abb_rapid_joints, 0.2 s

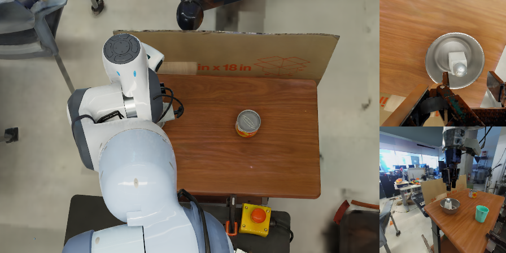R joints 6 20 10 -123 -5 142 -1, 550 153 149, 0 0 -100, -35 94 0, 53. Camera 185 -20 1291, 28 3 -96, 12 -99 0
MoveAbsJ [6.0,20.0,9.5,-122.9,-4.5,141.8,-1.5], vmax, fine, tool0;
g_MoveTo 52.7;

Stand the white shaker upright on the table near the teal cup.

MoveAbsJ [6.5,24.0,9.4,-119.8,-6.1,142.6,-2.5], vmax, fine, tool0;
g_MoveTo 53.2;
